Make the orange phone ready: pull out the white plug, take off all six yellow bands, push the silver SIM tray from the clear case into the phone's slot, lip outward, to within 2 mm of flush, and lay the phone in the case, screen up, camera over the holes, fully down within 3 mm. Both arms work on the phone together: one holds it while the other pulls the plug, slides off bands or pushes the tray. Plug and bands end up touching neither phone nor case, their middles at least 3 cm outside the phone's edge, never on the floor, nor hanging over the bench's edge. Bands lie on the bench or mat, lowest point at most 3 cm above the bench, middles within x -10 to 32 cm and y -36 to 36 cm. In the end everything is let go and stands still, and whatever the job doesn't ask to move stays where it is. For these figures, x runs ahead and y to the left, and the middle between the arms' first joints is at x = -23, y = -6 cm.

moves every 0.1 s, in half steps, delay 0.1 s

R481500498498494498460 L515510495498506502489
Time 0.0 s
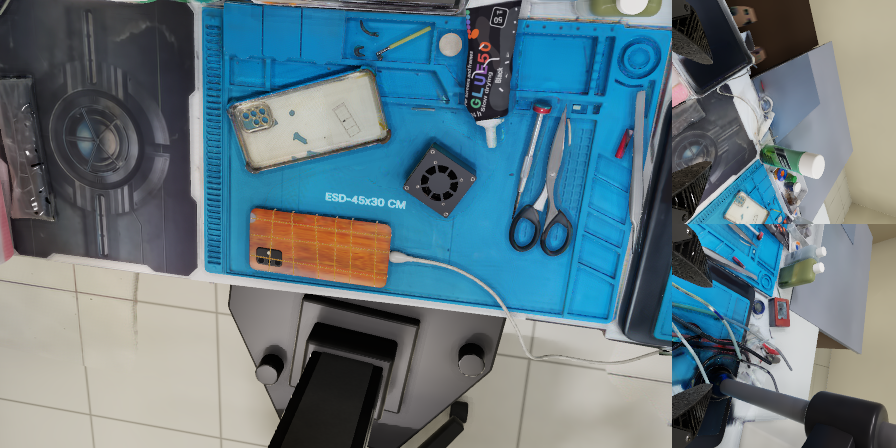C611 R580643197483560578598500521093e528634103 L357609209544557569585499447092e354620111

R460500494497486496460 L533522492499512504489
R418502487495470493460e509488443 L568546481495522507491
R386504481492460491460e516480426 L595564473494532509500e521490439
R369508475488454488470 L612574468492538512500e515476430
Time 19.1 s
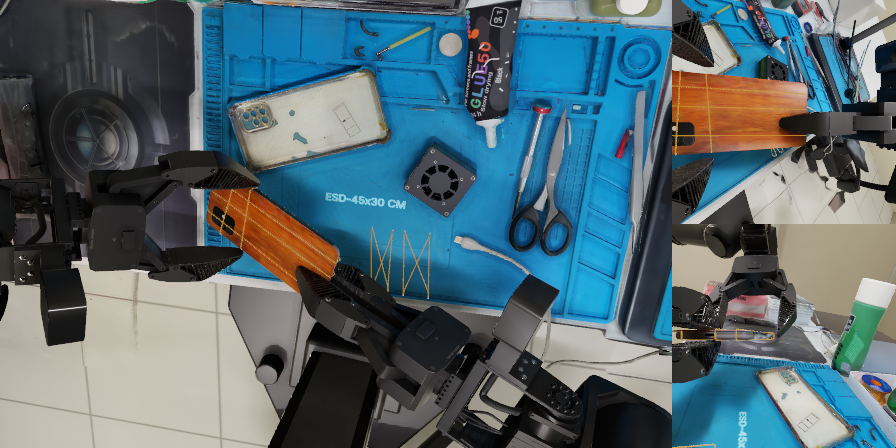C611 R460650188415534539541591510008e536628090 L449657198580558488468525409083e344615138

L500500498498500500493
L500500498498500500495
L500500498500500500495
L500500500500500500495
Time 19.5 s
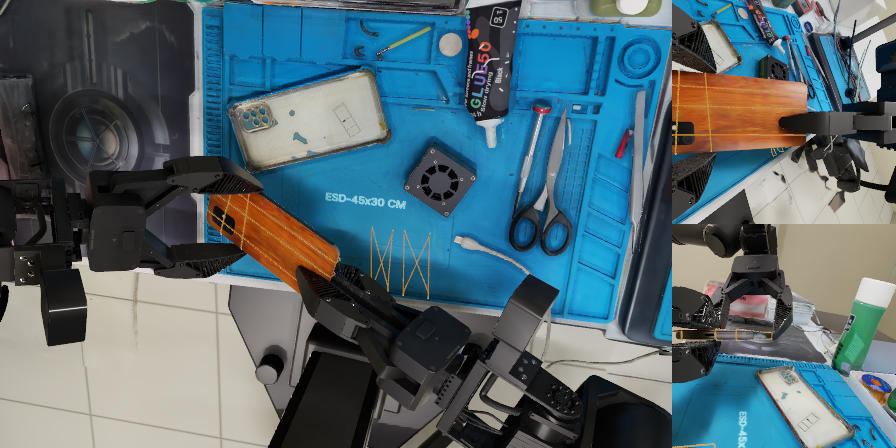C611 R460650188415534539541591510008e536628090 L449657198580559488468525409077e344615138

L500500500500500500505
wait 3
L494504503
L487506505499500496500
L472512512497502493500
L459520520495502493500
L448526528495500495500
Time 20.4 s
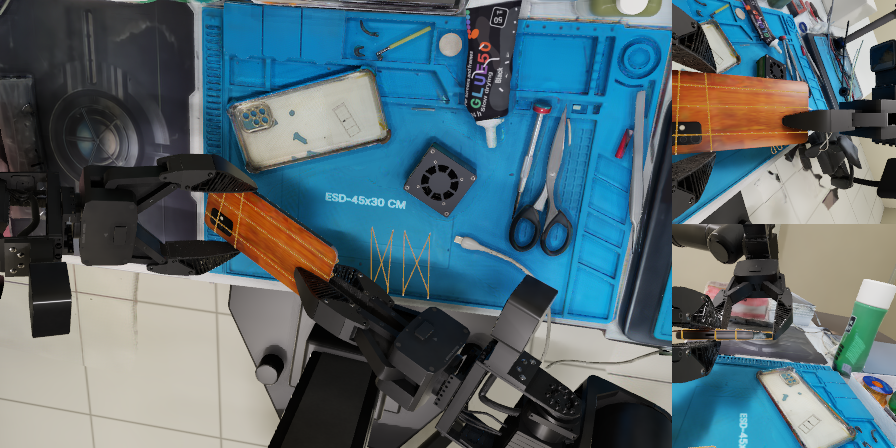C611 R460650188415534539541591510008e536628090 L446658199582555485467525409077e344615137

L448522528497500494500
L447524529
L447524529
R500498500504498499492 L459526508496490511500
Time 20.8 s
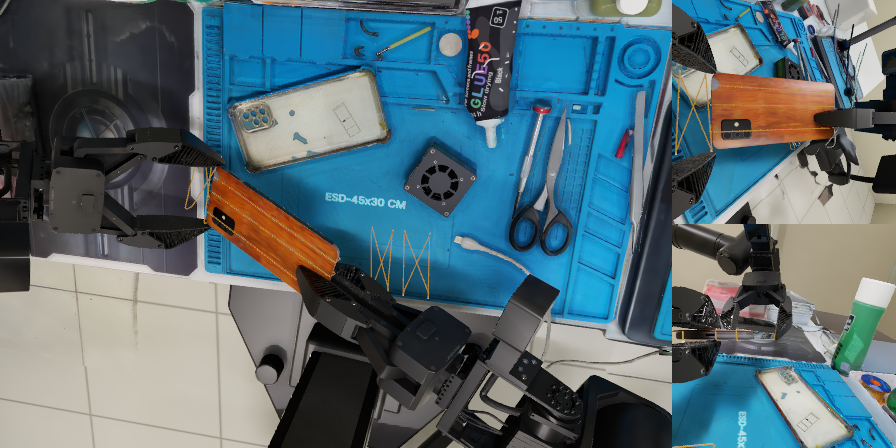C611 R460650188415534539541591510008e537628090 L435663204584552483467524409077e343614137

R502498502507496497492 L471526487492482520500
R507498507522490490492 L492528447488476533500
R511498512538484484492 L504530426484470544500
R516494517547480479492e547484513 L514524416484472542500
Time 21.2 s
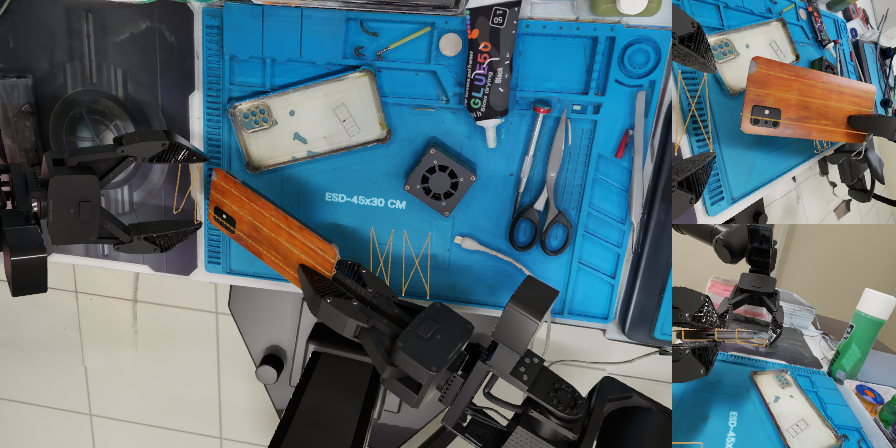C611 R462650190414533539545585526008e540627092 L432671197572569493481509402077e340610132

R516492517552476476492e562474514 L516522424487476539500
R513494514554472475492 L516522444492486524500
R511496512554472475492 L518518466496494511500
R512498510554474475492 L504518489499496504500
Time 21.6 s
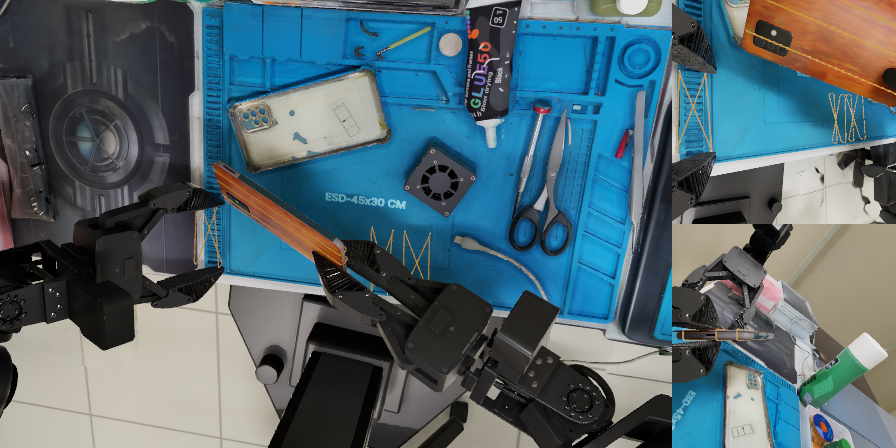C611 R466648195414533538550559564008e550622094 L433676187557582496494500400077e339609128

R512498510554474475492 L506508497
R512500510552474476492 L500506500500500500514
R513502514552474476492 L498504500500500500508
R512504512543478479492 L498502502500500500506
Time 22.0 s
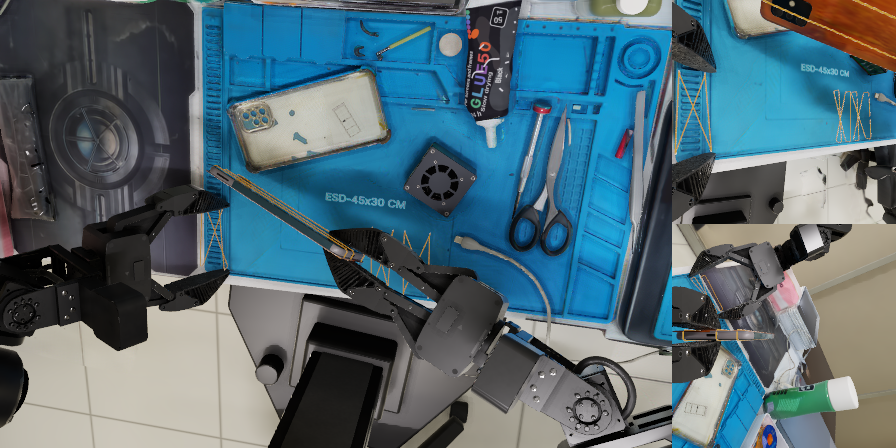C611 R468646198413533536545524586008e558618096 L434677186558582496493500400081e340610128

R512504508533482483492e506498509
R507504505520490488492e498502502
R503502504509496494492
hold
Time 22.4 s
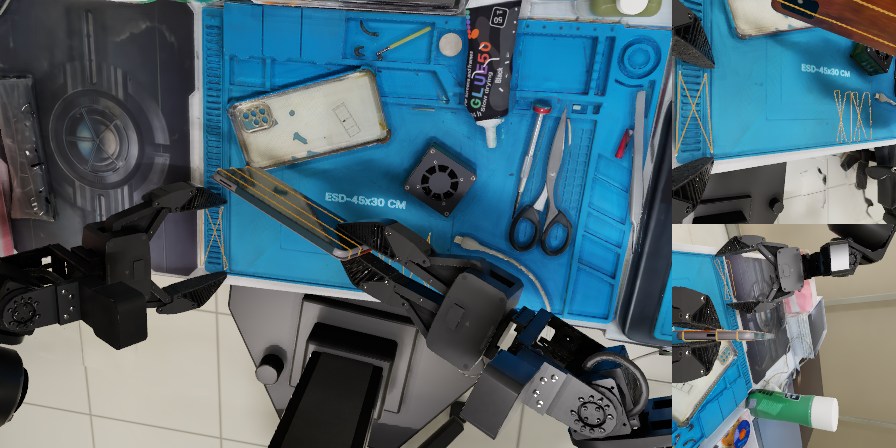C611 R470647200413535534537502593008e560616098 L434677186558582496493500400085e340610128

hold
R502504500
hold
hold
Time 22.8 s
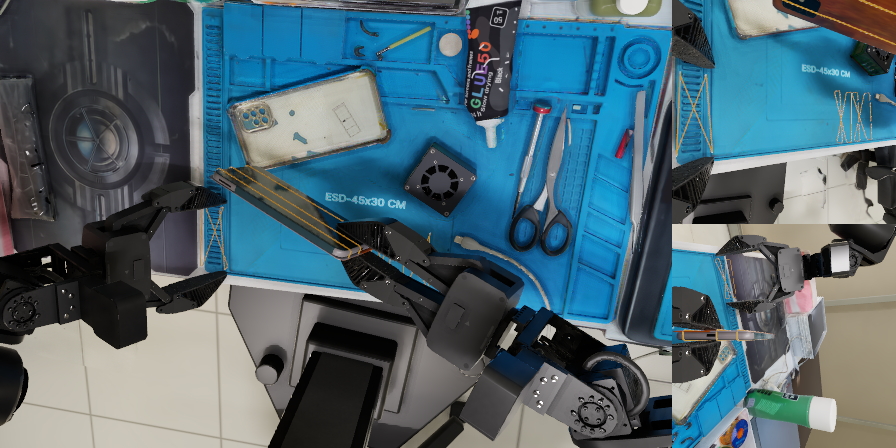C611 R470647200413535534536501593008e560616098 L434677186558582496494500400085e340610128

hold
hold
L496492501
L492486502
L490468520499506496460
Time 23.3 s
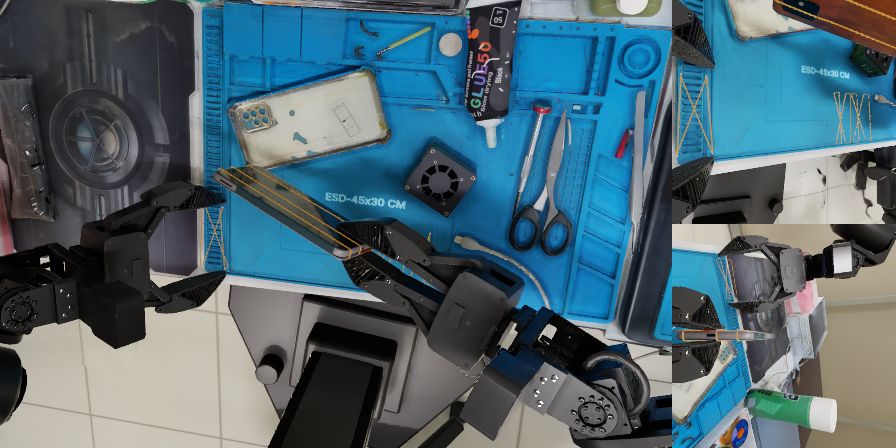C611 R470647200413535534536501593008e560616098 L433676187558582497494500400085e340610129

L489454537498510492460
L491442581499518484460
L498434604495526476464
L509434618497526476478
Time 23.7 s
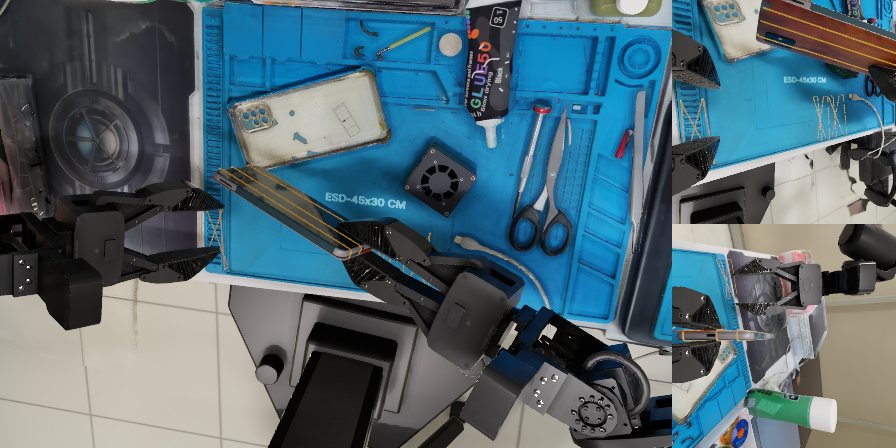C611 R470647200413535534536500593008e560616098 L433666194564575486482497402043e340610136

L529434606497526474487
L557444560498520478495
L572454527499514486500
L583466486498508492500
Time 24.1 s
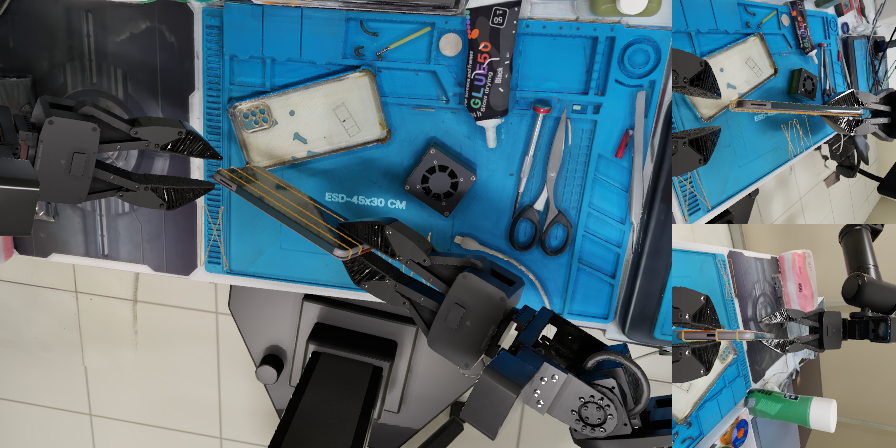C611 R470647200413535534536500593008e560616098 L440654211572564473466499406026e349615153

L585474475
L573480469
L562482474
L538488484502502500480
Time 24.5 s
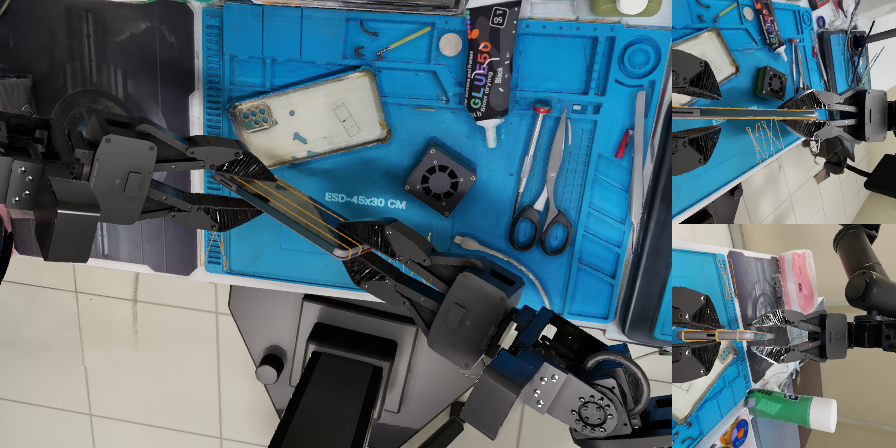C611 R470647200413535534536500593008e560616098 L456650207573562472465499406025e356619158

L520492490502502500480
L506498497500500500486
L504498497
L504498497
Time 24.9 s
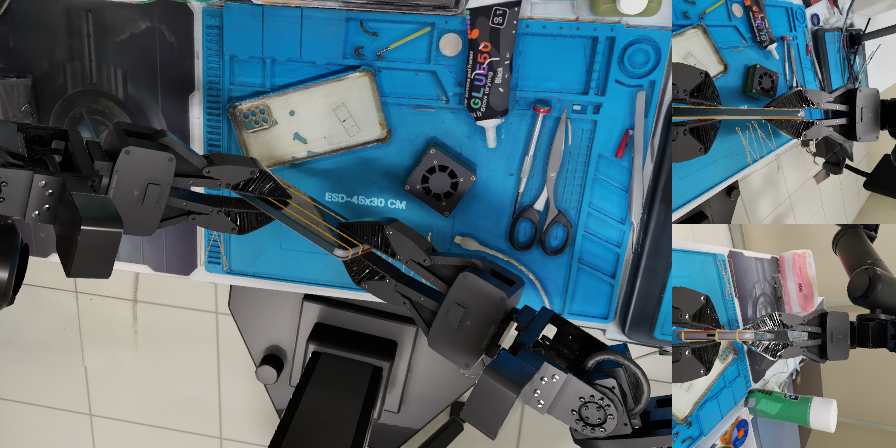C611 R471647200413535534536500593008e560616098 L458649206573563472464500407009e358620159

L504498497
L504498497
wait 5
L500492498
L498486500
L492474502
L489462504
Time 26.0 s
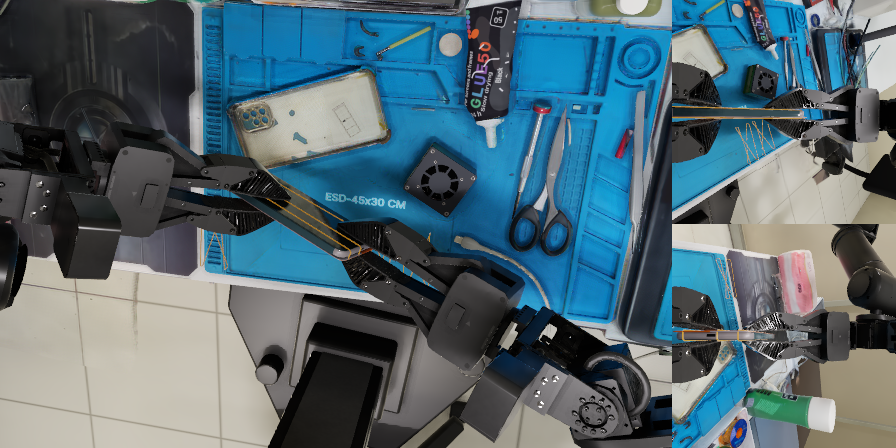C611 R470646200412534534536500593008e560616098 L458648206573563472464499407009e358620159

R500504500 L485454507
R502508500 L483452509
R504512499 L475456499503498504490e471474510
R508516500 L469460486505494507490e461468499
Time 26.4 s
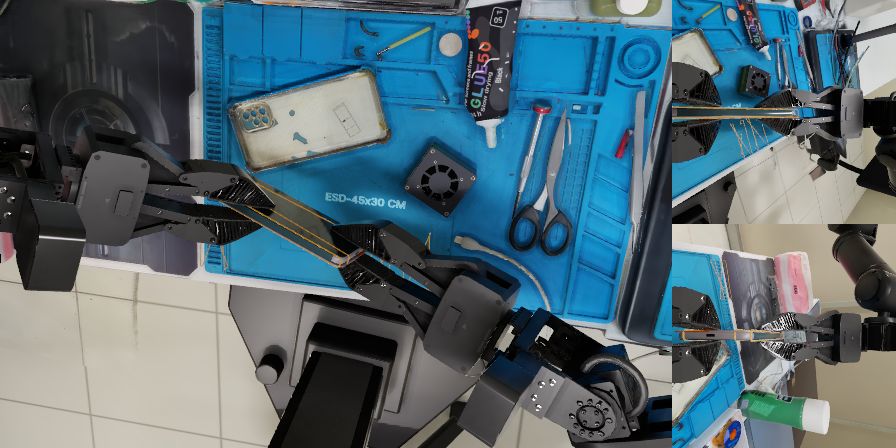C611 R470646200412534533536501593008e560617099 L455638206573562472465499406009e355617159

R505502503 L453492458505490517491
R505498505 L444520433505484524491
R496492499 L459566439505478527491
R496492499 L481600447505478527491
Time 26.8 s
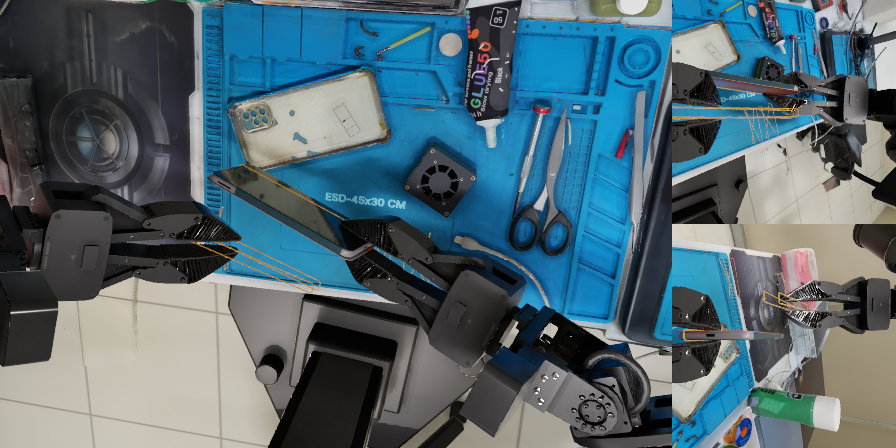C611 R471648200413536534537501593008e560616098 L448639198568571481474499404009e348613155

R496494499 L504624448503480528491
R498496498 L517632452503480528491
L520614457500486522491
L520596466499490516491
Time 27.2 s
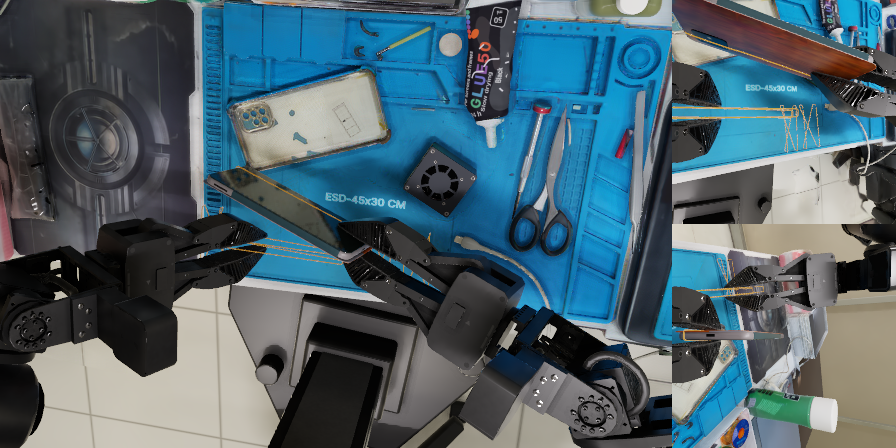C611 R470647200413535534536500593008e560616098 L449663190555583495490500401009e348615150

L508566486500494512491
L500542490499498506491
L495520505502498502517e503508485
L493514503500498502517e501506485
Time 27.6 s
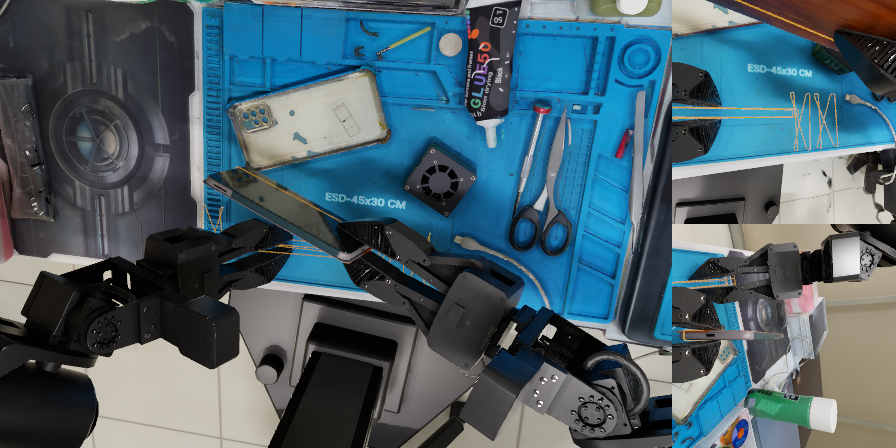C611 R470647200413535534536500593008e560616098 L452673187551586497493500400010e352619150

L492510502498498502514
L493506503498498502506
L493506503
L493506503
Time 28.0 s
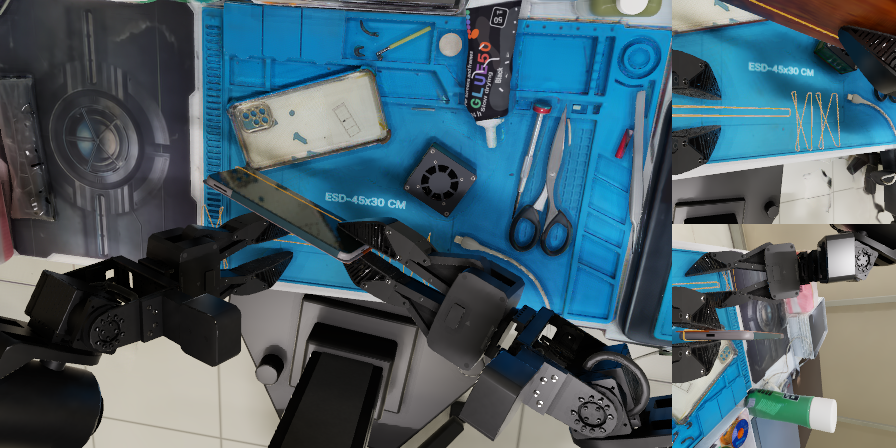C611 R470647200413535534536500593008e560616098 L452674186551586496493500400025e353620149

L493504503
L494504503
L494502503
L496502501
hold
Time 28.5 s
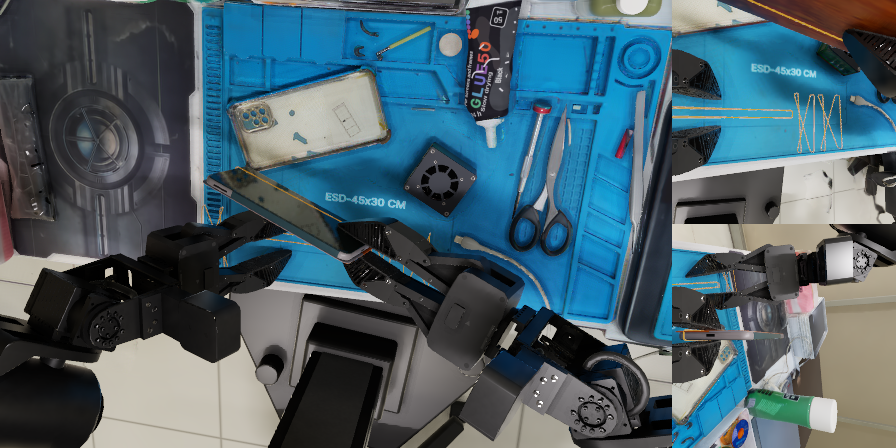C611 R470647200413535534536500593008e560616098 L451675187550586497494500400025e352620149

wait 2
L496492501
L493484503
L481468520500506492500
L471456538499510484500
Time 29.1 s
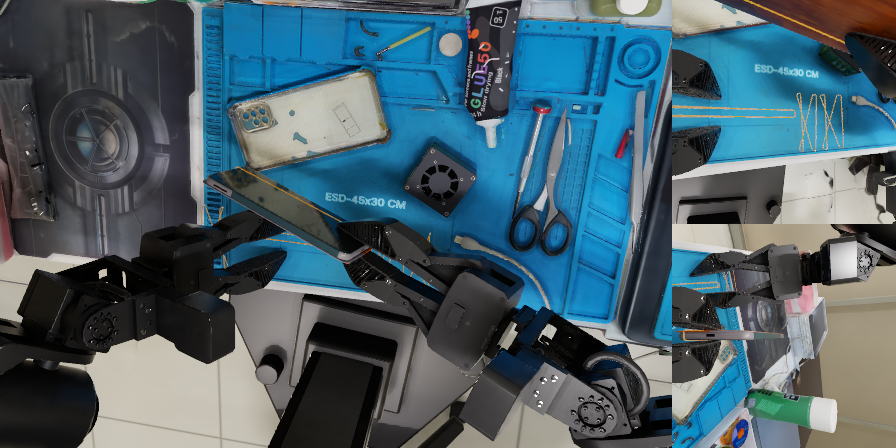C611 R470647200413535534536500593008e560616098 L450673187551586495493499400025e351619148

L447456572495514473500
L459474561496510478500
L441476585497508474500
L462458577490522457500
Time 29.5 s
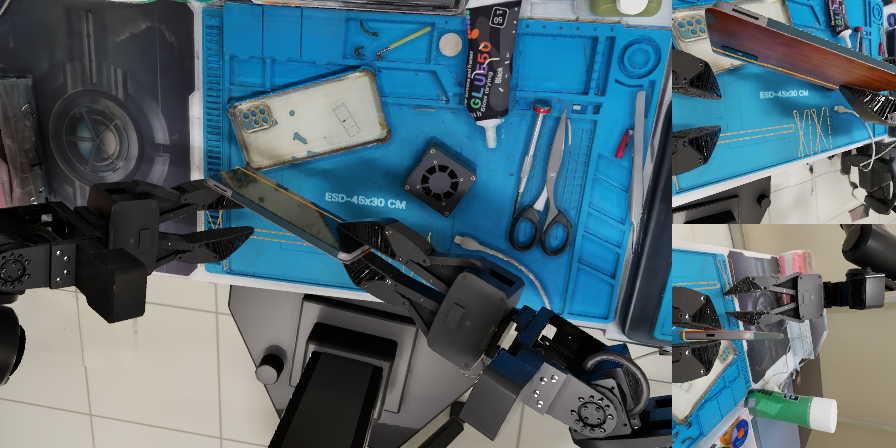C611 R470647200413535534536500593008e560616098 L444663196567572483478497403025e345614146

L450458608491520453500
L500464575493516463500
L541476541495510473500
L556484505497508482500
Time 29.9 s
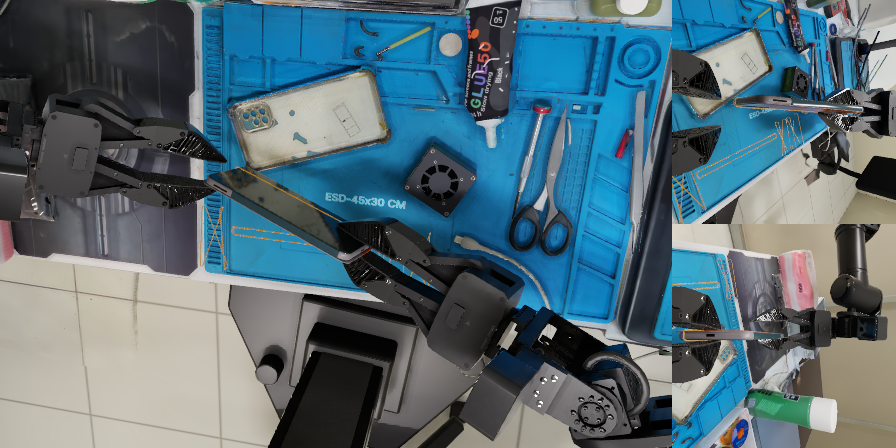C611 R470647200413535534536500593008e560616098 L440657210579554471466499406025e349616151

L544496496499502494500
L526498495500500498480
L513496495502502498480
L506496501502502498486
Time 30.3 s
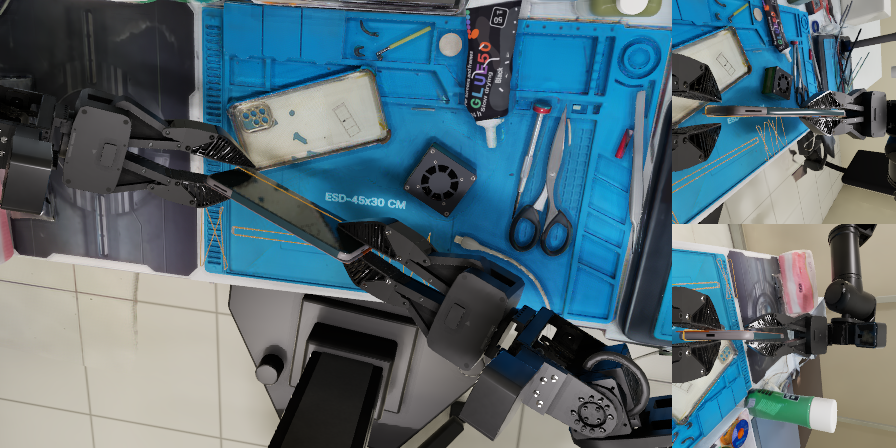C611 R470647200412535534536501593008e560616098 L446657210581550469464500407009e353619154

L504496499
L504496499
L504496499
L504496499
L504498499
L504498497
L504498497
L504498497
L504498497
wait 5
L504504497
L506510497
L509524496
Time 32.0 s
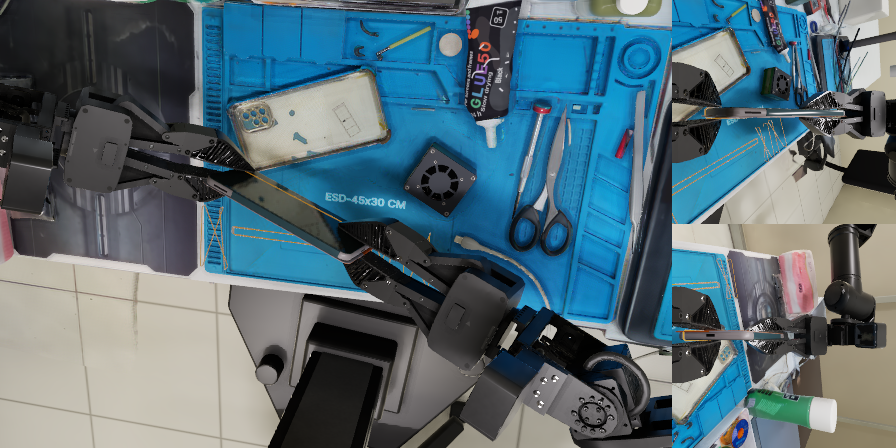C611 R471647200413535534536500593008e560616098 L447657210581549469464501407009e354619154

L511536494
R496496501 L502540498
R496496501 L492540502
R498496500 L473536499499496506491
